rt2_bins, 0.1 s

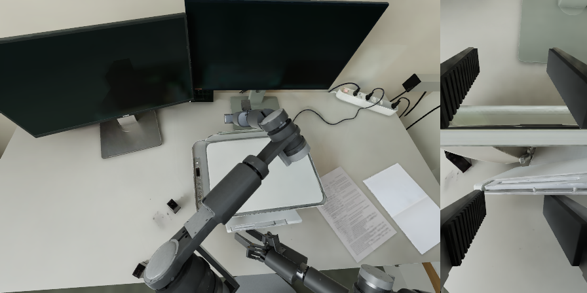R 425 186 61, 55 63 -55, 38 -77 -51, 48. L 806 180 184, 62 5 -78, 8 -100 0, 56. Camera 364 306 770, 48 -8 -87, -6 -100 6

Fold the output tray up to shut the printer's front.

0 128 128 129 119 118 137 88 128 128 128 128 128 128 55
